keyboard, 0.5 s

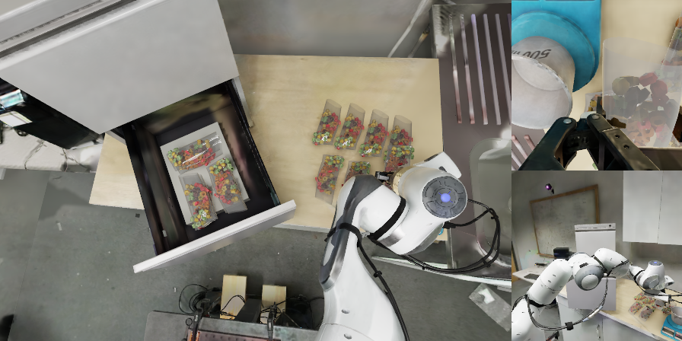R 306 818 177, 14 94 31, -97 7 23, 60. Camera 952, -11 96 25, 99 11 0

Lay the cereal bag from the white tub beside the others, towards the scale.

> a5 f55 s18 e1 j1 x1
